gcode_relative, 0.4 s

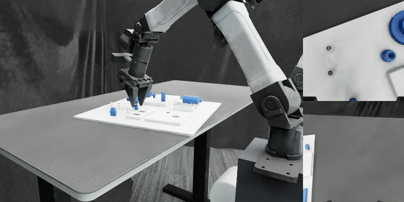R 332 -254 217, 73 -1 -68, 0 -100 2, 73. L 461 152 29, 39 -8 -92, -21 -98 -1, 32. Camera -51 791 216, 56 -80 -21, -82 -58 -1

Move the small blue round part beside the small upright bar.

T2 G91 G1 X0.7 Y-0.2 Z-1.1 A0.1 B-0.1 C0.0 S33.3
